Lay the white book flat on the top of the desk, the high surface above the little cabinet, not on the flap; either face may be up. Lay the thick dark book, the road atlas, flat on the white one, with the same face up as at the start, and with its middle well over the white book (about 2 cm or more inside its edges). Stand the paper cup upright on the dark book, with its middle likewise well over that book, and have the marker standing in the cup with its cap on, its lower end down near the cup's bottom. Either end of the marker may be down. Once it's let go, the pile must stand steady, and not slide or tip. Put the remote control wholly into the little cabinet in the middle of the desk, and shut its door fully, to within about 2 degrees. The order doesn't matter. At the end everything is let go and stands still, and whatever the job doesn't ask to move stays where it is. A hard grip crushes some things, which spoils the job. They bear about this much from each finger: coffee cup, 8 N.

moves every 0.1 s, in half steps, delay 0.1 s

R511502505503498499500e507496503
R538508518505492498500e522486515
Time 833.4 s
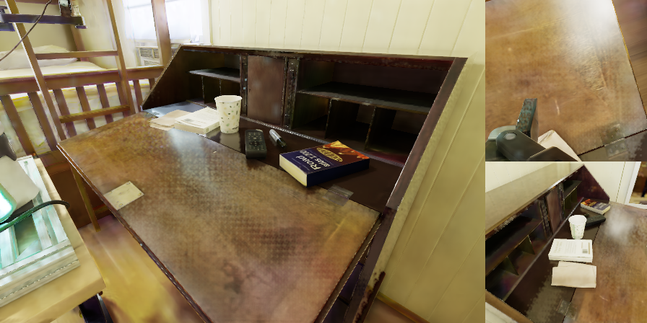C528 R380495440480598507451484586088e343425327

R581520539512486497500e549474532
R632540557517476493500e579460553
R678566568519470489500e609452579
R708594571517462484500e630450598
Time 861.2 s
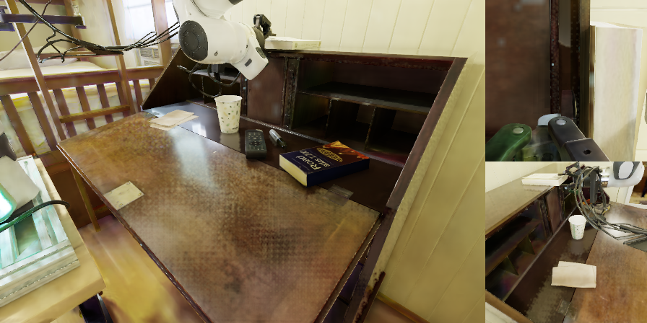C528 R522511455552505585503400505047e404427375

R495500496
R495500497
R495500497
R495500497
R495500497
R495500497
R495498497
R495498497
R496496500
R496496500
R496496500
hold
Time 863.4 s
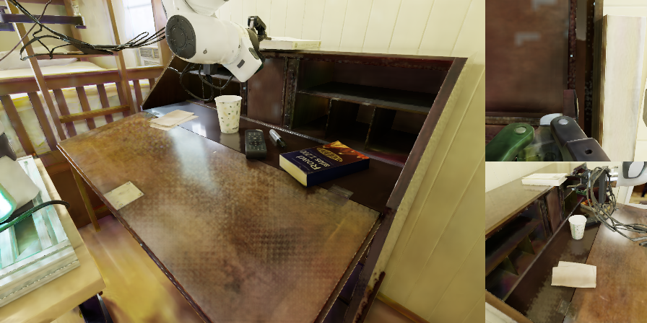C528 R517513444550512586503401512040e400424370

R512512415460482496500
R522518422454480498500
R530520428452480499500
R536522431452480499500
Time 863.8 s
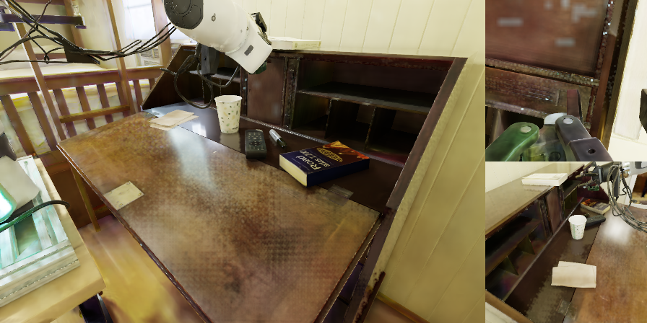C528 R517516430542531585499406534040e398423365

R539524432452480499500
R540526430452480499500
R541530429452480499500
R544534428452480499500
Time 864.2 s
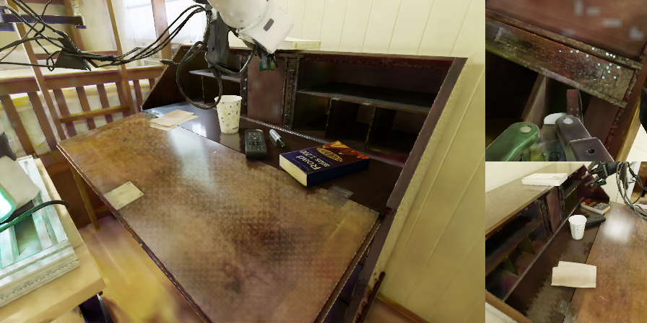C528 R521519418533554578492419559040e399423364

R545538429451480501500
R546544427448478502500
R548546428448478502500
R549548426446480501500
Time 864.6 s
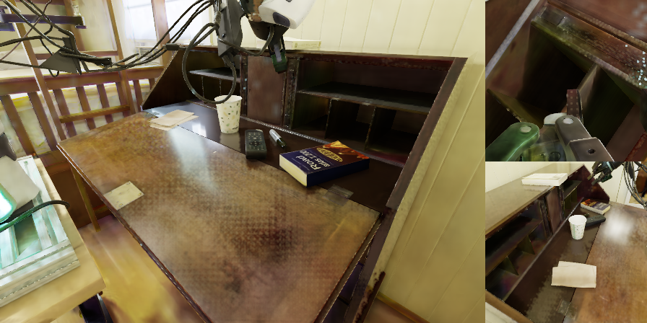C528 R523521408526569567485434574040e400423364

R549548426446480501500
R547548425446480501500
R546548427448480502500
R546548427445480503500
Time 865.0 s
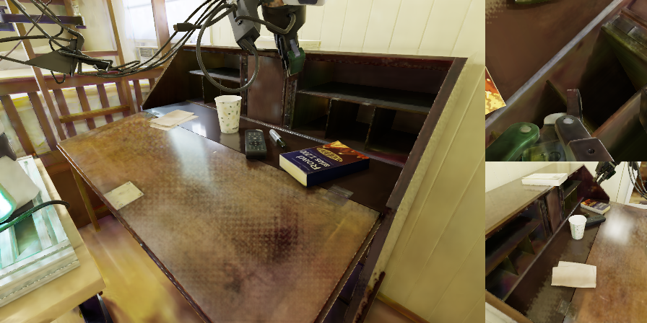C528 R528525396522584550476455586040e404425366

R544548426445480503500
R538540449461486503500
R533538454462486504500
R531536455465488503500
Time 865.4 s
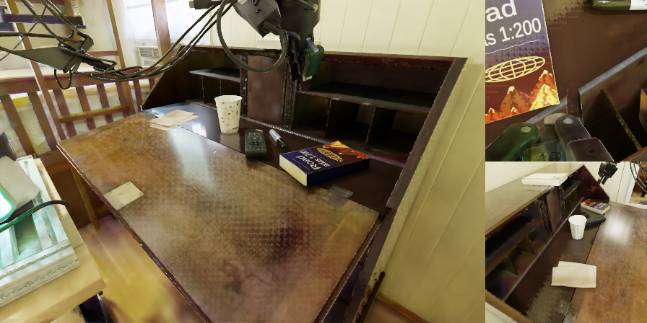C528 R532529386519593531467476591040e407428369

R530534452464488505500
R524528465473492505500
R522528468476492504500
R520526472478494505500
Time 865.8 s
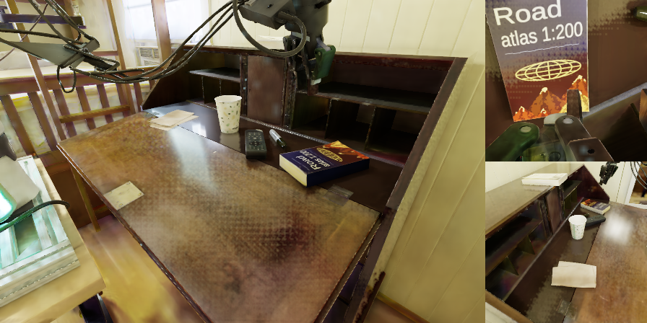C528 R534531382518596522463486592040e409429371

R518526471478494505500
R517524473480494504500
R517524475480494504500
R517524475480496504500
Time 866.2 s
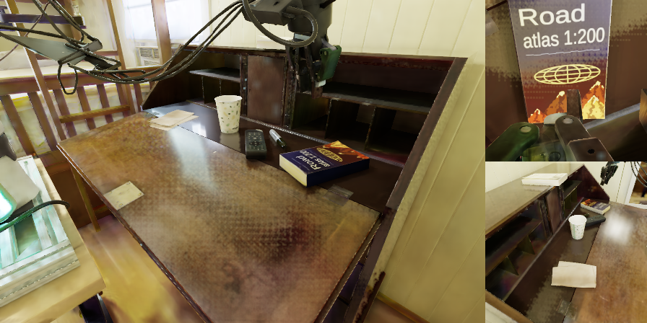C528 R535532378518597515459494591040e410430372

R517524473480496504500
R517522479483496503500
R515520483487498505500
R512518488489500504500
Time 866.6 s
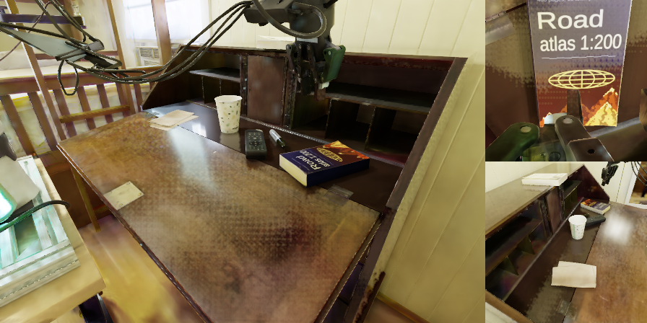C528 R536533376518598511458498591040e411431373

R511518490491500505500
R511518492493500505500
R511518492493500505500
R508516493494500504500
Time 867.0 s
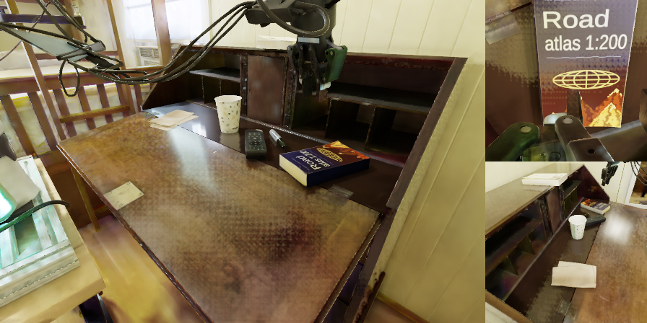C528 R537534376518598509457499590040e412432374

R503512495496502505500
R499506497
hold
R497496501
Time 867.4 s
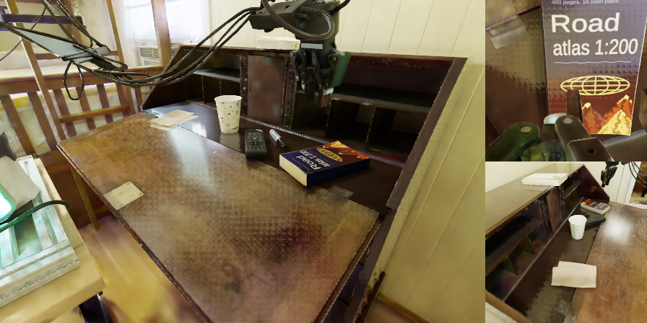C528 R538536375516598506458501591040e414433376

R496494503
R495496502
R495498502
R495498502
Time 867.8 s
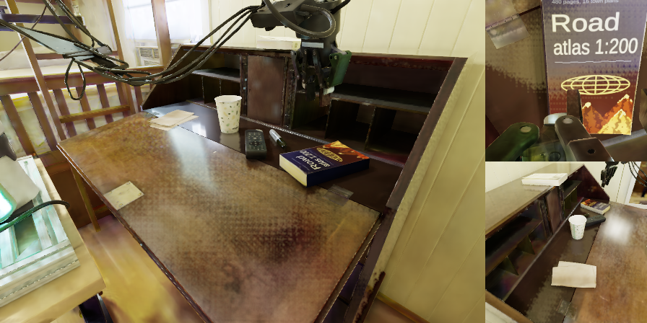C528 R538535375516598507458501591040e414433376

R495498502
R495498502
R495498502
R495498502
R496498500
R496498500
R496498500
R496500500
R496500500
R496502500
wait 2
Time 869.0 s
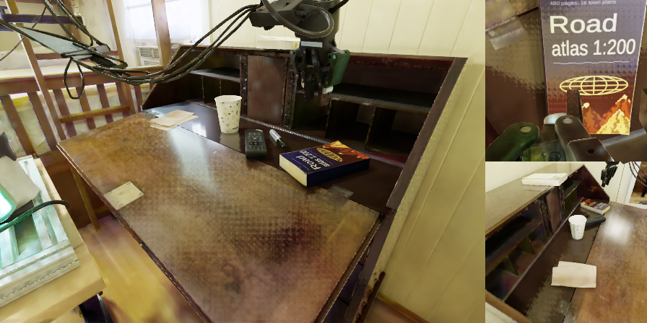C528 R537535375516598507458500591040e413433375

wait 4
R526516510502498496500
R548534521503498493500
R572550530504498491500
R576552527504500491500
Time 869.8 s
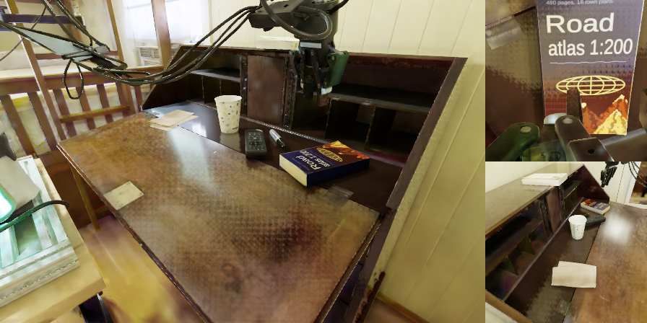C528 R538536377517598508458500591040e415434376

R590562525503500490500
R600566528503500488500
R609570532506498487500
R598562527505498489500
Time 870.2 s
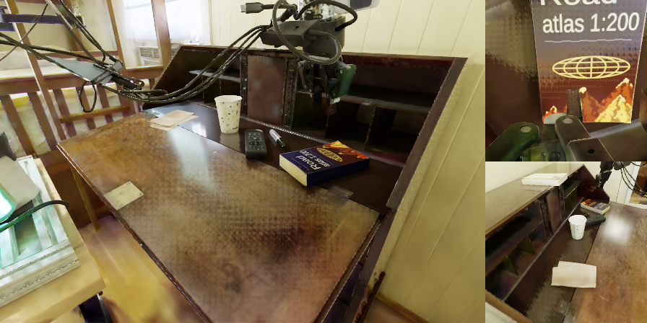C528 R547543382521597509459501591040e420440379

R598564527505498489500
R602566529508498488500
R608570534509498486500
R595564528508498488500
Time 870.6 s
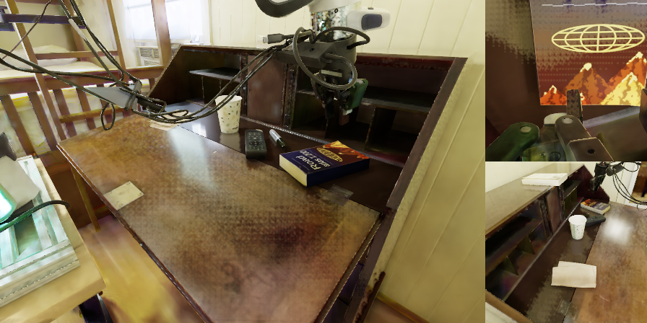C528 R557551386525596510459501591040e428450382

R598568527508498488500
R601570531508498488500
R608572534509498486500
R594566530508498488500
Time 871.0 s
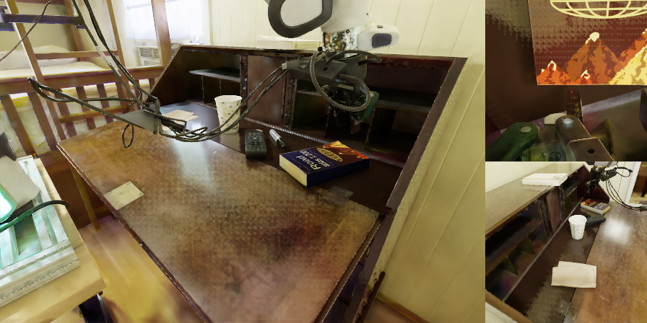C528 R566556389528595512458501591040e434458382

R591576528508498488500
R589586527510500489500
R577578524509500491500
R557584514508502493500
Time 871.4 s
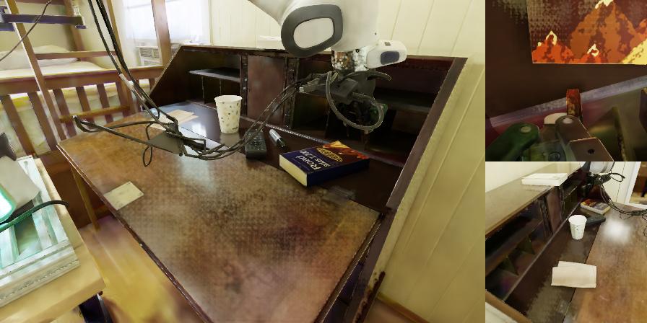C528 R575565393531594513457502590040e440469382

R539588507507502495500
R509572495507502499500
R486552487505502503500
R467534477504502506500
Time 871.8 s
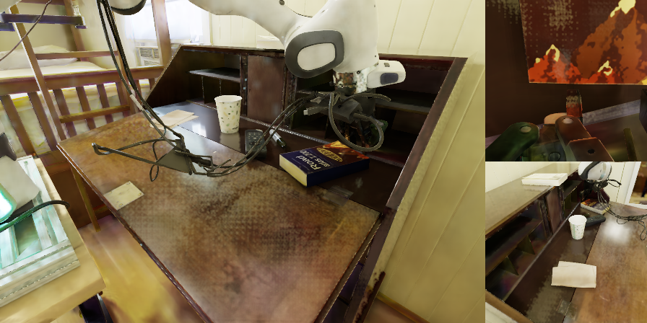C528 R575573393531594512457503590040e442474382

R451522472503500508500e489460490
R440516469502500510500e484448492
R434514471499498511500
R435514473499498511500
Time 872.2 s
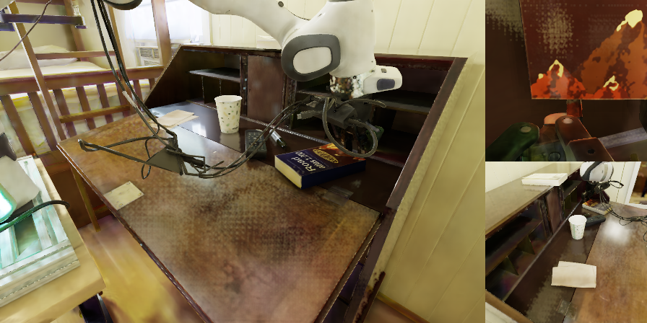C528 R571574389528595511459502591040e441472382

R449514482501498507500
R453516486501498507500
R458518486499498506500
R460518487499498506500
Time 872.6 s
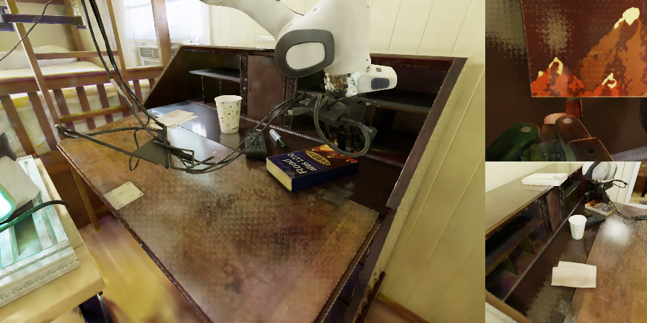C528 R566573387526596511459501591040e439467382

R462518486499498506500
R465516485499498506500
R466516484
R468516484
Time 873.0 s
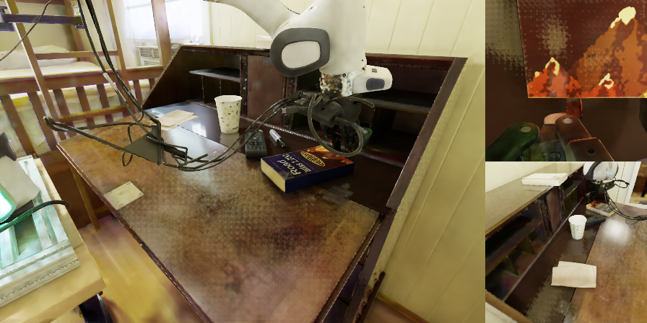C528 R562573386524597510459500591040e438465382

R474516485
R479516488
R485514490
R486514491
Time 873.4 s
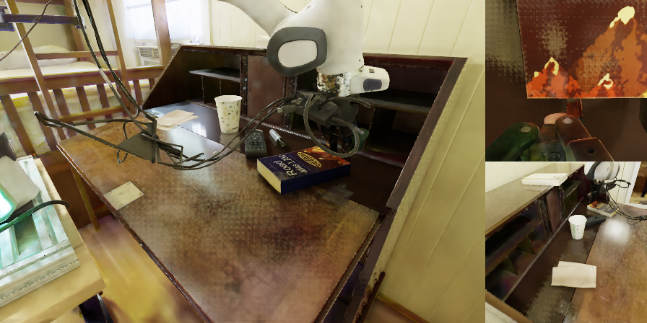C528 R560573385523597510459500591040e437463382

R488514492
R490514493
R495510496
R498504499
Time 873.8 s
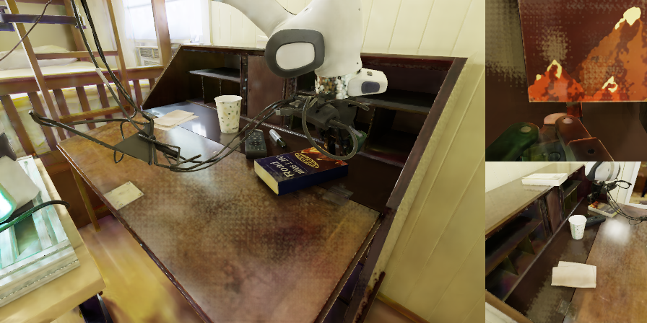C528 R559575384522597510458500591040e437463382

hold
R503498504
R503498504
R503498504
R504498502
R504498502
R504498502
R504498502
R504498502
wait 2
R505474503512512499520
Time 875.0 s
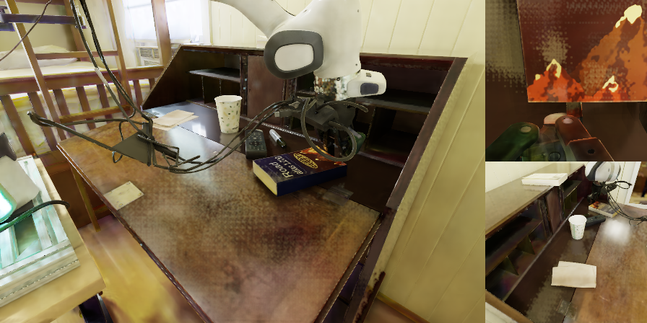C528 R559575384522597510458500591040e437462381

R509448504524522496520
R504430502533532496517
R493422497538538496507
R471434486539542497500
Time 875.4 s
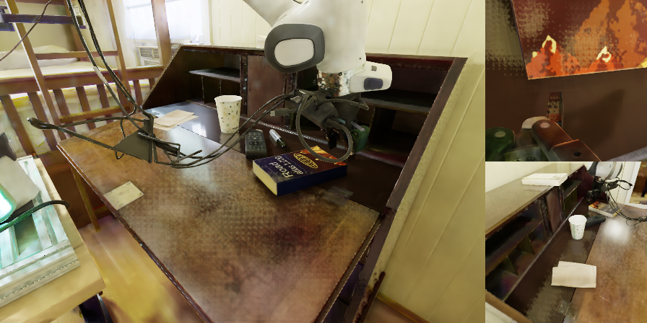C528 R561567385527594520468489594061e436458378

R450450480539542497500
R429468473539542497500
R414478467538540498500
R405482463538538498500
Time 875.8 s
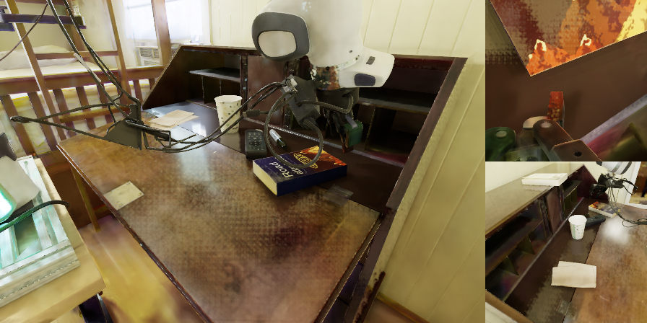C528 R556561381536587533489469594060e431449373

R404482460539538497500
R404480459538538496500
R405480457538538496500
R407482458538538496500
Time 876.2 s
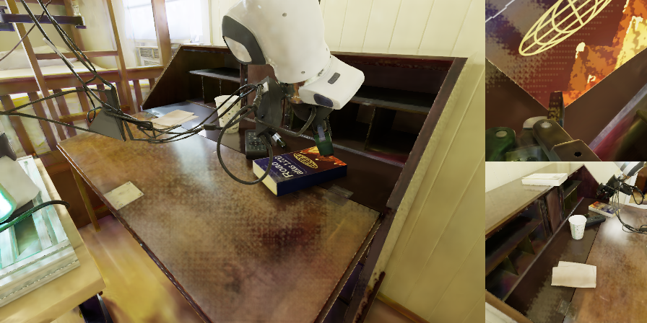C528 R544559375546578542506450586060e425440366

R409484459538538496500
R412486458538538494500
R413488460540536495500
R416488462541536493500
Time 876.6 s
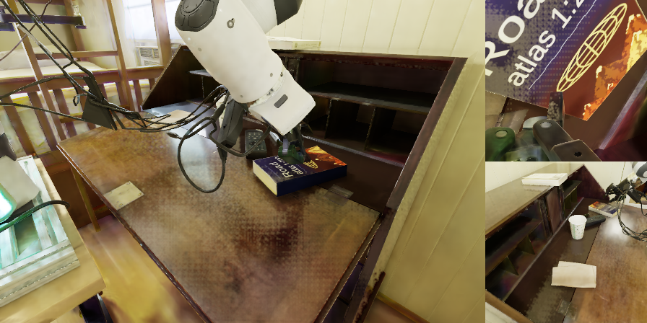C528 R532559369557569545522435573060e418433360

R420488459541536493500
R422490460542538491500
R422490458542538491500
R427494458543538489500
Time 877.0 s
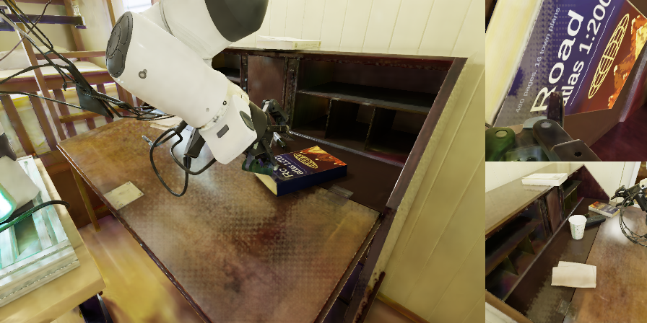C528 R520560363568558545532422553060e413429356

R434496457543540489500
R458512467540538490500
R482524478536534490500
R500530487530528492500
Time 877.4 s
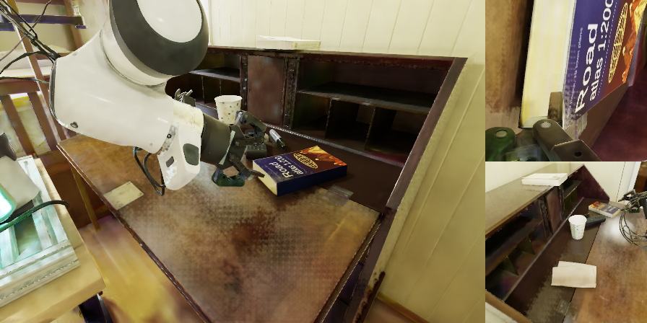C528 R512562359578547542537412530060e411428353

R512536493520518496500
R519540493512510497500
R521536492507506499500
R523534493505504498500
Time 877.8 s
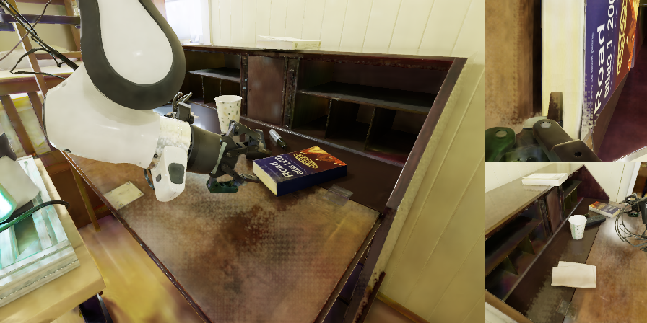C528 R511565359582542539537409520060e414430353

R527532495
R529530496
R529532496
R527528495
